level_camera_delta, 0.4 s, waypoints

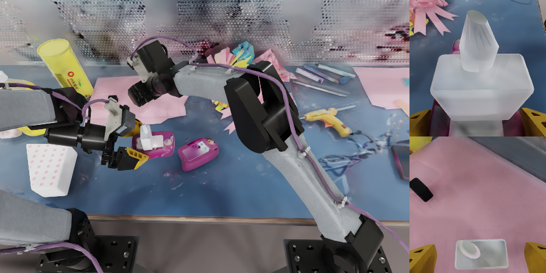R -202 503 555, -57 63 53, 69 1 73, 68. L -157 455 309, 86 48 14, 16 -1 -99, 68. Camera 562, -1 81 59, 100 2 0

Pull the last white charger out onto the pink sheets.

R504484485501496501501 L500500500500500500459
